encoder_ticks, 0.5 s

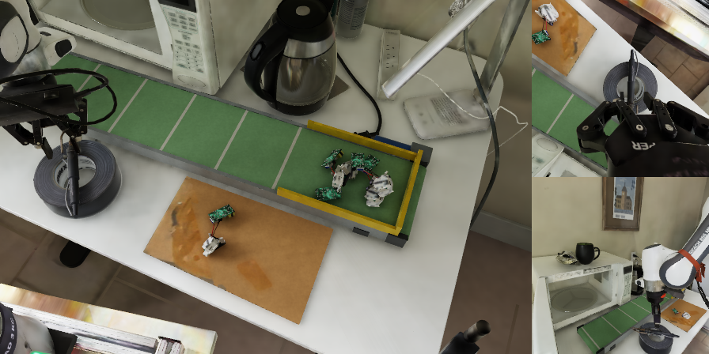R joints 9 -4 1 -157 -6 144 -14, 343 54 118, -16 -8 -98, -47 88 0, 46. Camera -52 -413 818, 51 12 -85, 23 -97 0
2153,2004,2057,260,1985,3685,1886,46

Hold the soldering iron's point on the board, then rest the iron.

2150,2104,2048,243,1959,3805,1904,46
